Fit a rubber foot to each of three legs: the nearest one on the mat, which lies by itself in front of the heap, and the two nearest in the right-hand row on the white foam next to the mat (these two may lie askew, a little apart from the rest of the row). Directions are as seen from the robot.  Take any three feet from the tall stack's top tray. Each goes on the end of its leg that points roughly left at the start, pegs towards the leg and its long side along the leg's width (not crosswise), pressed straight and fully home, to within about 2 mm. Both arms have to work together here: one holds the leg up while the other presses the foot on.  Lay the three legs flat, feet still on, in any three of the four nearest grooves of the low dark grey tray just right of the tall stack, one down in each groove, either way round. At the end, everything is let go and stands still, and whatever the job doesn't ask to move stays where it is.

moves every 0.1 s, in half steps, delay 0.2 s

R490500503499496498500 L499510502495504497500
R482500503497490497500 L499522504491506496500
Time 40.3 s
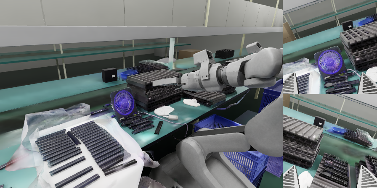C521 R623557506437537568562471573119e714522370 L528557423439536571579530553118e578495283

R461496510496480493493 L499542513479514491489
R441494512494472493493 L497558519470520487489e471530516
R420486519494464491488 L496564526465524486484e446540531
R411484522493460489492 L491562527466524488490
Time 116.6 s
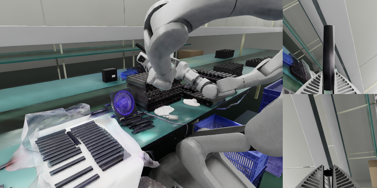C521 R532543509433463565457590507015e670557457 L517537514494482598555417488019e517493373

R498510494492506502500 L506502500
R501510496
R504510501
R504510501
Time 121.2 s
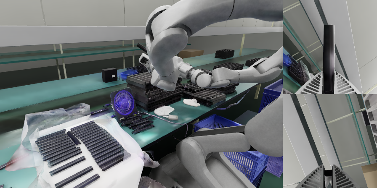C521 R527542517435476572460591494015e664556457 L519537515493480598553416487018e518495376

L508504500
L508504500
L506502500
L506502500
L506502500
L506502500
L506502498
L506502498
L506502500
L506502500
L506502498
L506502498
R502500499 L506502500
R504502499 L506502500
R506504498 L506502498
R506502500 L504500501
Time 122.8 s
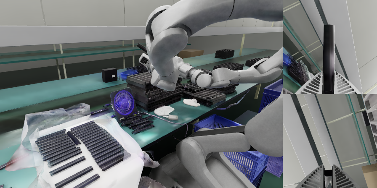C521 R527543517435476572460591494015e664556456 L519538515493480598553416487019e518495375

R504500501
hold
hold
hold
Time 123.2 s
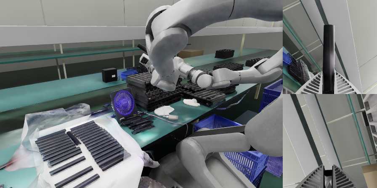C521 R528543517435475572460591494015e665556456 L520538515494480598553416487019e518495375

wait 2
R500500500500500500514
R500500500500500500508
R500502500499500498513
R500502500499500498508
R511508493499500498506
R521512484
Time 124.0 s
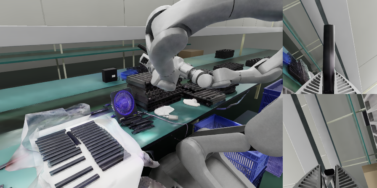C521 R528542517435475571459591494027e665556456 L520538515494481598553416487019e518495376

R547528459503498495500
R569540440508496492500
R571550425519486478505 L506500500499504504500
R563550417531476467505 L513500501496510509500
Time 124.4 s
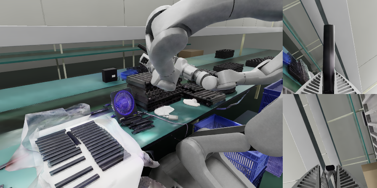C521 R534544511433475570460592496031e672557457 L520538515494481598553416487019e518495375

R559544426538474463506e609464566 L527498501493520520500
R555534436540474465500e595452564 L534494503493528529500
R554544430538474463506 L543490505493536537500
R555538434538474465505 L549490506492540541500
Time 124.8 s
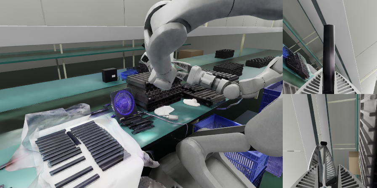C521 R544552494420476554477597509036e689554464 L525538515504483598557419484019e517493375

R551528441537476467506 L553488507490540542500e499452513
R547528444537478467500 L556488508490542542500e503452518
R544524447535478470506e559440528 L552498507490540542500
R540526446534478470500e562442517 L555502506488540542500
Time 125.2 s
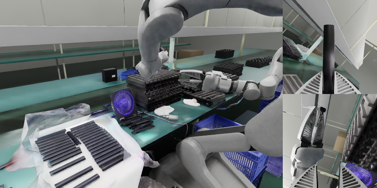C521 R555562474405489528499594535043e705540477 L540538516538496592571438468018e517482378

R549544433532476465506 L562512506487538543500
R551544427534474464500 L566518507485536545500
R545536434535476468505 L571536504482532548500
R540534442532478471500 L571544504482530550500
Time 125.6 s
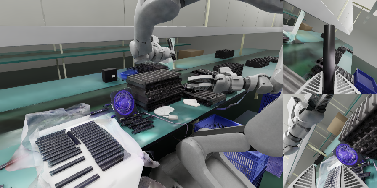C521 R564567459401506510510581557050e716528481 L553540517560519577576456452018e520471386

R529524459521484478500 L579558500480526551500e532444543
R519514476513490486500 L586570498478524551500e539448547
R510506491507496494500 L587580493476522552500
R504504499 L587582493476522552500
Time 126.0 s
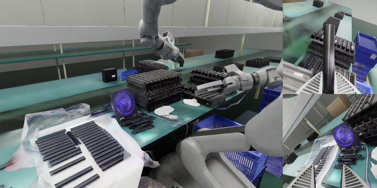C521 R571573448402522498514567573053e722519483 L568552517561551561577476442018e527459396

L589582493477522554500
L589584491477522554500
L591584490475522554500e618492595
Re490496511 L584584496477520554500e639516596
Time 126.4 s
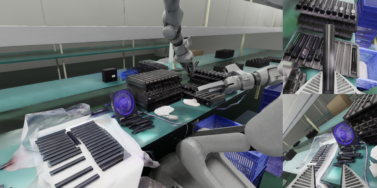C521 R572573448403523498514565574053e723518483 L584569516545579542574494434018e542451411

Re490494511 L580592497477518547500
R492490510 L585590502480516542500
L580572512487512528500
R504504501 L568560513492508517500e589578530
